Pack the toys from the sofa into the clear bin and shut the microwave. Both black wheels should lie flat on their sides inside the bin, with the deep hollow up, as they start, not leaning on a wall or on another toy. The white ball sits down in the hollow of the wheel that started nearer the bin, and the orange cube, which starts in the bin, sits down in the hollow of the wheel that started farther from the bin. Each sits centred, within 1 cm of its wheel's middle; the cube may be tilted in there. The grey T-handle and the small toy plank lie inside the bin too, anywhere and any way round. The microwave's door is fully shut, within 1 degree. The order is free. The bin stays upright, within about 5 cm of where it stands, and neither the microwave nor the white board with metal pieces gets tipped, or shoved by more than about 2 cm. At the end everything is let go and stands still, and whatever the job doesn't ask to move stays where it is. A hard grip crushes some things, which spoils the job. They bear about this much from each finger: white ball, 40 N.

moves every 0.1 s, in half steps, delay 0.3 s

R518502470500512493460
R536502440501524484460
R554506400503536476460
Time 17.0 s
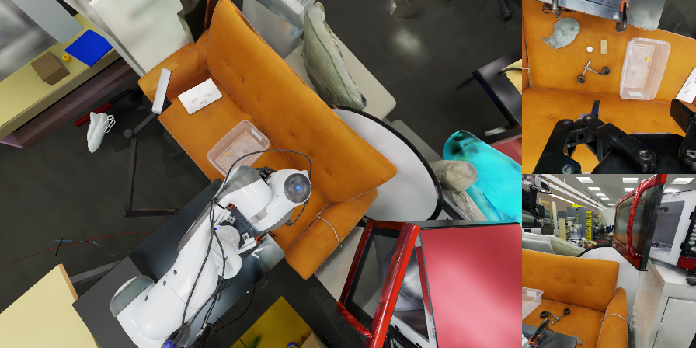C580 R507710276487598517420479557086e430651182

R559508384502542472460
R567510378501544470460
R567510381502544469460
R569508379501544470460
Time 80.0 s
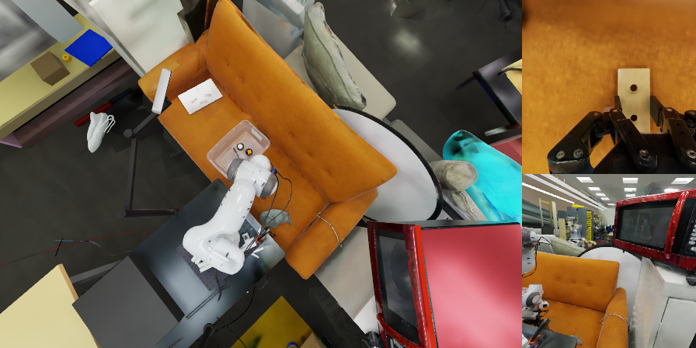C580 R487894288481594472420501560039e490723283

R522384531498502501490
R517378537
R512378541497504500490
R491388553499506498490
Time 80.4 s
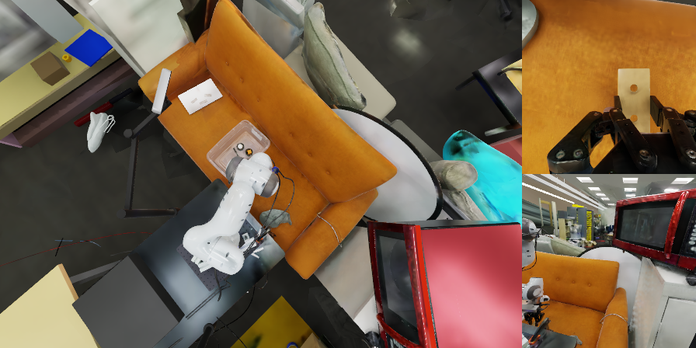C580 R490880293481594473420501560039e490710282

R477394564
R447424577499504498490
R429446583497506500490
R411484586500506500490
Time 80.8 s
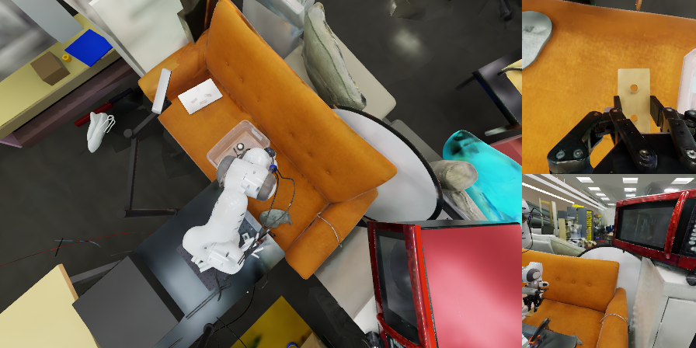C580 R491855304480594474422501562039e485690278

R407504584
R404528579500504500490
R403540577497506500490
R411564564499506498490
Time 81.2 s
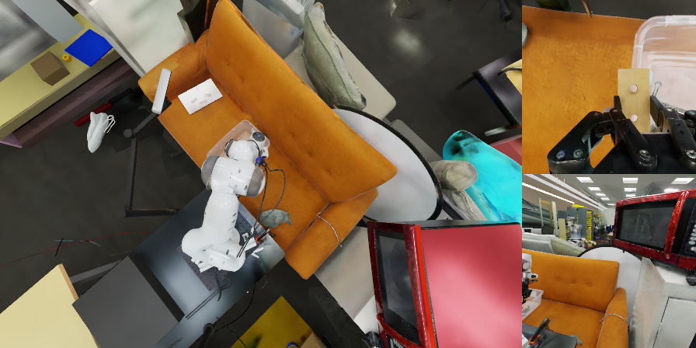C580 R475846321480594474424501565039e475685279

R421582551
R433604533500504500490
R439610524500506500490
R457600509
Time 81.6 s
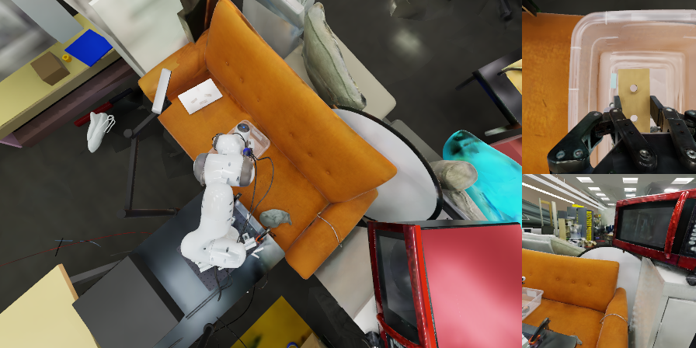C580 R455855335479594474426502567039e466696287

R468590501
R480576492
R483570490
R489548491
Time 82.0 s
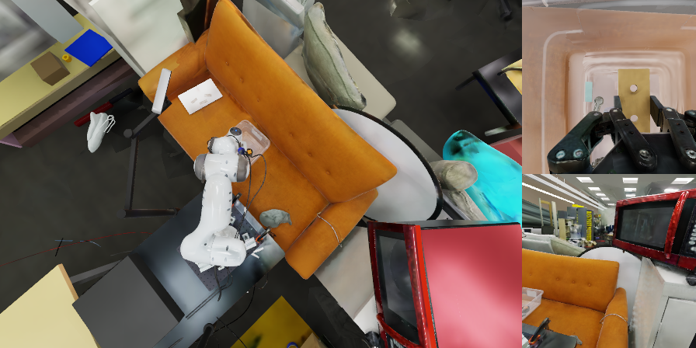C580 R444876338479594475427502568039e460716292

R493530497
R497510502
R498504501
R499504498500500500515
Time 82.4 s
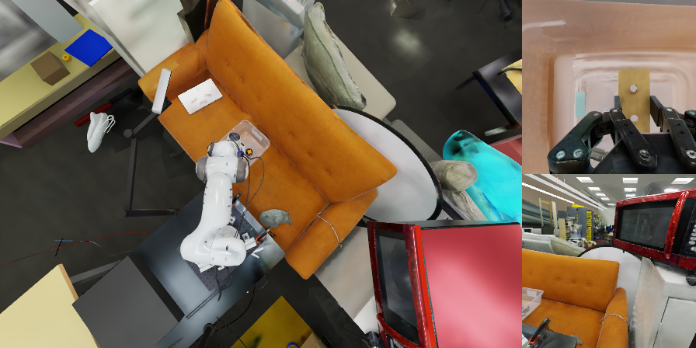C580 R441889335479594475427502569039e458727292

R500504500500500500515
R498504501500500500515
R498502501500500500509
hold
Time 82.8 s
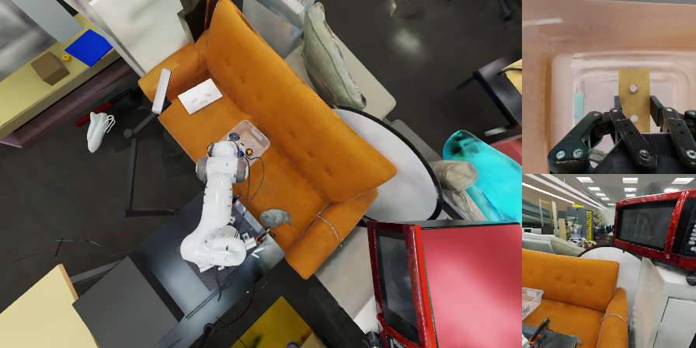C580 R441890335479594475427502569039e458728292

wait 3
R507474507
R513446515
R524404523504500495500
R527384525509500491500
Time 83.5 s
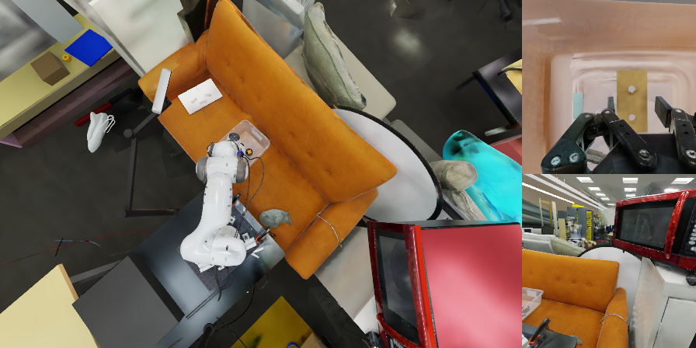C580 R440890335479594475427502569054e458729292

R529380523512500489532
R531384522512500489532
R541390530511500487529
R546392533512500486520
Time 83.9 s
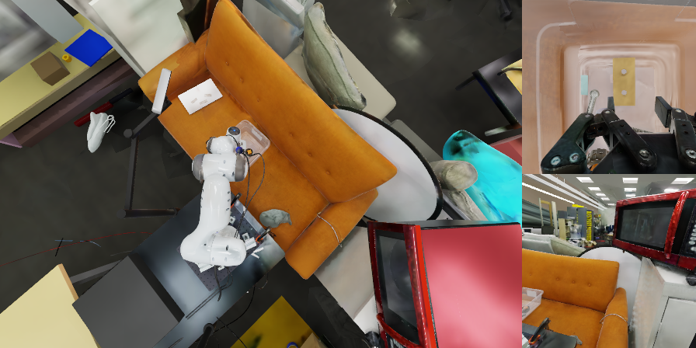C580 R445870342482596479427501569055e458711291

R557406542516500484510
R567418543517500483500
R568454540516500484500
R560480536512500486500
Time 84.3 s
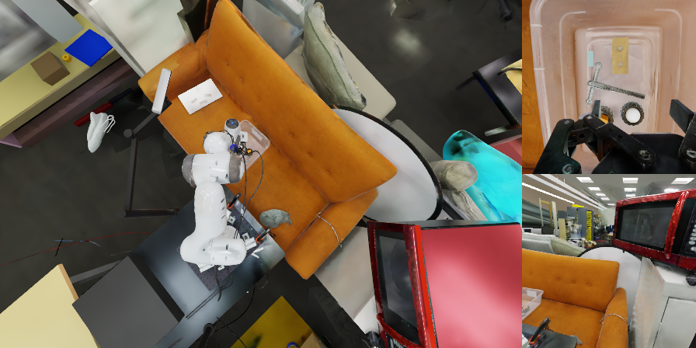C580 R454847350491599489428501569085e456693286

R533500518507500493500
R511502505
hold
hold
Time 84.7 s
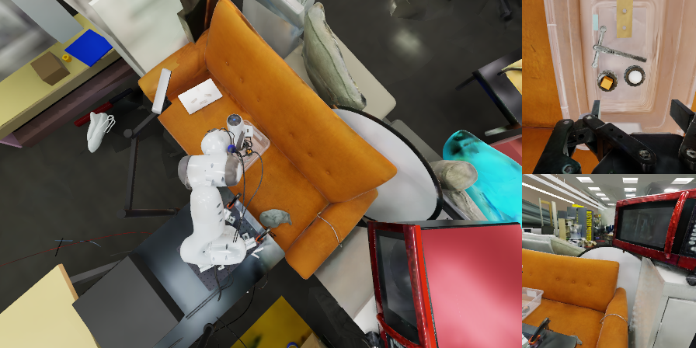C580 R466838358500600499428501569086e455686284

hold
hold
hold
hold
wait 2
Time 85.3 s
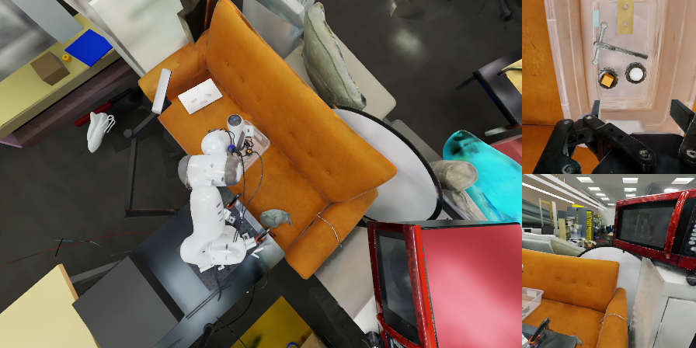C580 R467839358501600499428501569086e455687284

hold
hold
hold
hold
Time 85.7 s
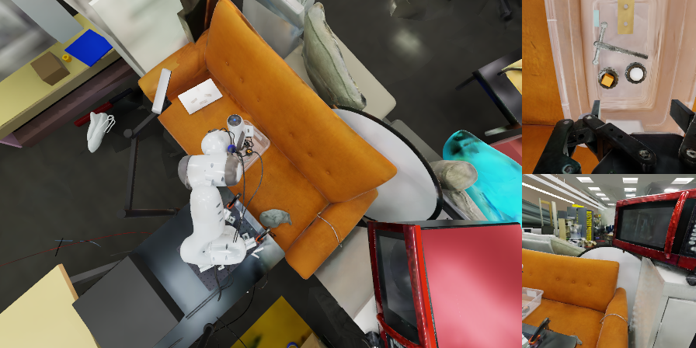C580 R467839358501600499428501569086e455687284

hold
hold
hold
hold
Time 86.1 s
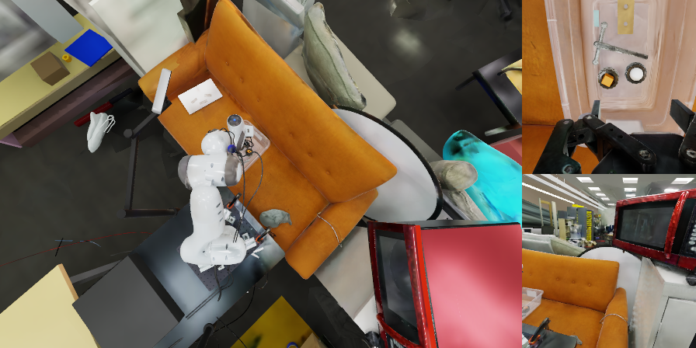C580 R467839358501600499428501569085e455687284

done
